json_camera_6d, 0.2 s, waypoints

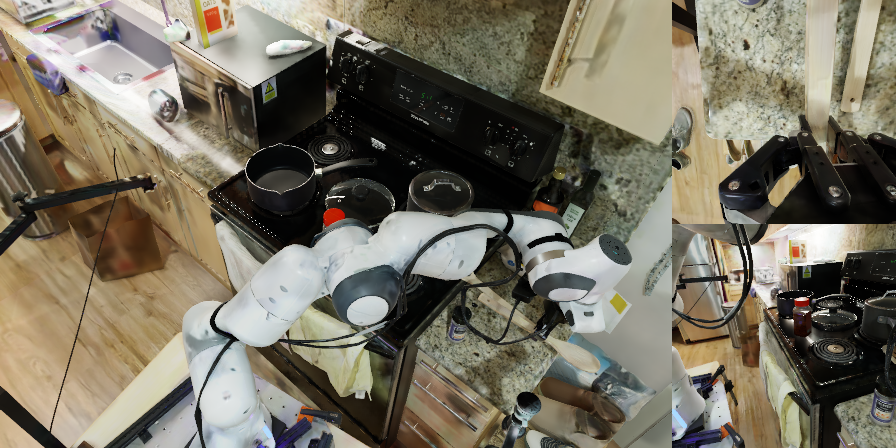R 474 256 1208, -12 61 78, 64 -56 53, 21. Camera 1167, 0 -67 -74
{"arm": {"position": [0.474, 0.256, 1.208], "rotation": [-0.760, -0.563, 0.324, 0.638, -0.555, 0.533], "gripper": 0.021}}

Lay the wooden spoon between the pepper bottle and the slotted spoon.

{"arm": {"position": [0.443, 0.243, 1.245], "rotation": [-0.734, -0.637, 0.234, 0.651, -0.564, 0.508], "gripper": 0.000}}
